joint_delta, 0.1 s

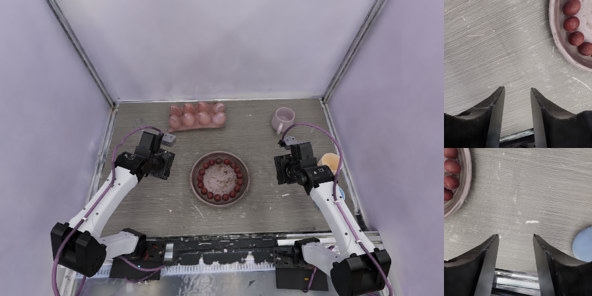R joints 14 68 59 -47 0 -1, 271 -235 174, 54 14 -83, 26 -97 0, 44. L joints -17 72 61 -49 0 1, 269 226 165, 47 -14 -87, -30 -95 -1, 34. Camera -105 -13 1002, 50 2 -86, 5 -100 0

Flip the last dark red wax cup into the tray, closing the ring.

R500500500500500500501 L518464479522500498499
